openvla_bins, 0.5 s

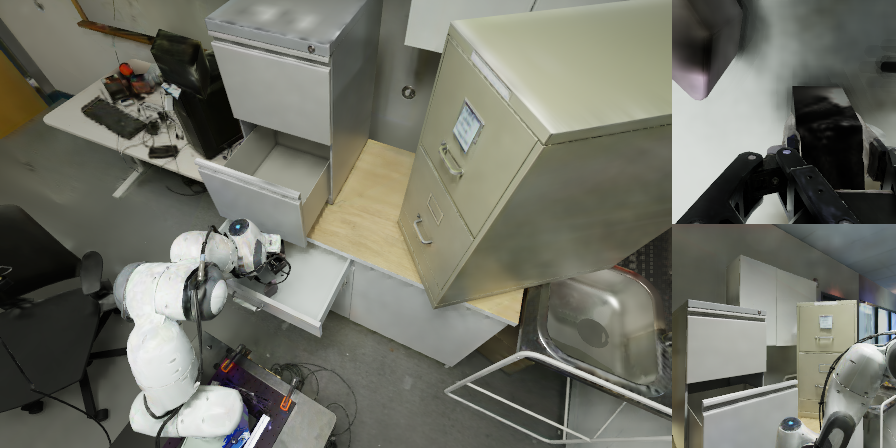R -257 162 1347, 15 42 89, -72 -58 39, 40. Camera 1116, 0 -57 -82

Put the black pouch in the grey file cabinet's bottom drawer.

128 128 127 127 129 128 0
